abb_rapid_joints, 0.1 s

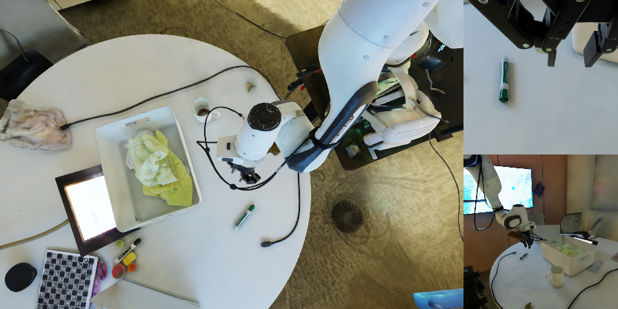R joints 10 30 10 -125 12 170 -19, 584 215 169, 21 20 -96, 42 -90 -10, 37. Camera 631 281 949, -6 -18 -98, -95 32 0
MoveAbsJ [9.6,30.4,10.0,-124.6,11.8,170.4,-18.5], vmax, fine, tool0;
g_MoveTo 36.6;

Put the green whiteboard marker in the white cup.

MoveAbsJ [16.4,31.7,6.9,-124.4,10.4,174.0,-15.0], vmax, fine, tool0;
g_MoveTo 46.0;
